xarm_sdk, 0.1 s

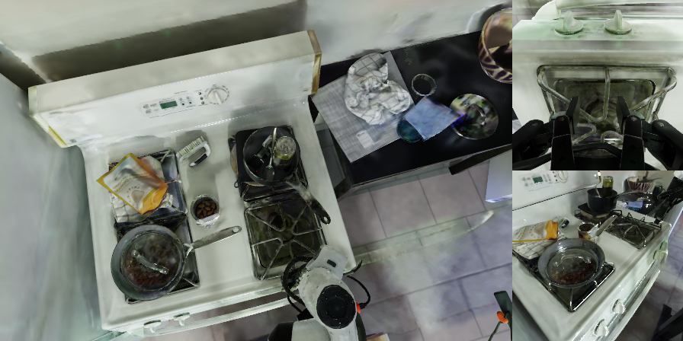R 414 -62 94, 19 -2 -98, 5 100 -1, 45. Camera 458 55 1062, 26 -7 -96, -28 -96 0
arm.set_servo_cartesian([413.8, -61.6, 93.8, -179.6, 11.2, 177.3])
arm.set_gripper_position(435)

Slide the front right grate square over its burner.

arm.set_servo_cartesian([422.0, -53.0, 85.7, -180.0, 13.7, 176.6])
arm.set_gripper_position(437)
